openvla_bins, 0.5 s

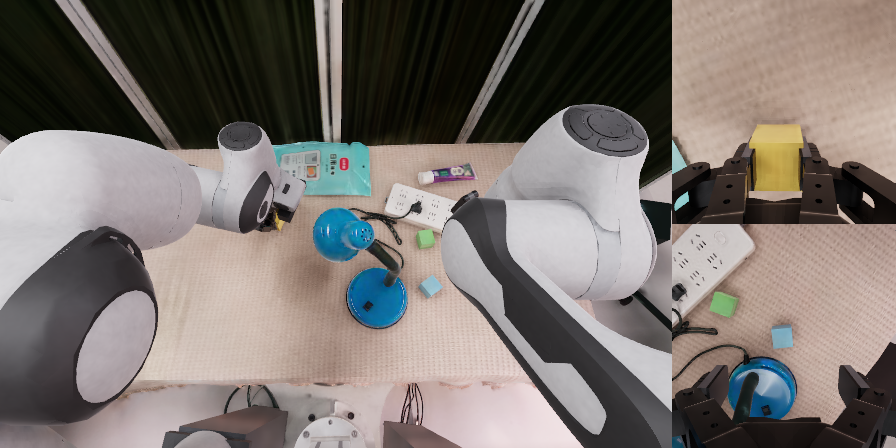R 238 44 617, 1 39 92, 49 80 -35, 79. L -149 -13 879, 2 40 92, -35 86 -37, 25. Camera 840, -2 -40 -92

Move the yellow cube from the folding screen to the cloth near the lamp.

122 115 157 127 111 86 216 132 158 83 128 131 135 0
